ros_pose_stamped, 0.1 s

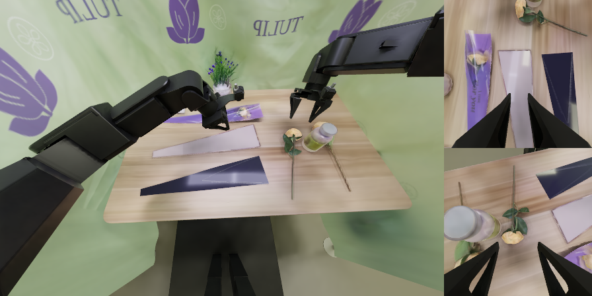R 538 -280 102, -52 16 -84, 26 96 2, 66. L 503 -2 111, 4 -52 -85, -100 -8 1, 29. Base. Camera 218 19 465, 48 -2 -88, -2 -100 1
right_pose: {position: {x: 0.5384, y: -0.2795, z: 0.1023}, orientation: {x: -0.125, y: -0.950, z: -0.049, w: 0.281}}
right_gripper: {position: 0.0655}
left_pose: {position: {x: 0.5033, y: -0.0020, z: 0.1113}, orientation: {x: 0.709, y: -0.651, z: 0.199, w: 0.186}}
left_gripper: {position: 0.0291}
base: {forward: 0.0000, left: 0.0000, turn_left: 0.000}

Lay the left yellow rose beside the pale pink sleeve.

right_pose: {position: {x: 0.5393, y: -0.2870, z: 0.0933}, orientation: {x: -0.129, y: -0.944, z: -0.043, w: 0.301}}
right_gripper: {position: 0.0703}
left_pose: {position: {x: 0.5033, y: -0.0020, z: 0.1115}, orientation: {x: 0.709, y: -0.650, z: 0.199, w: 0.187}}
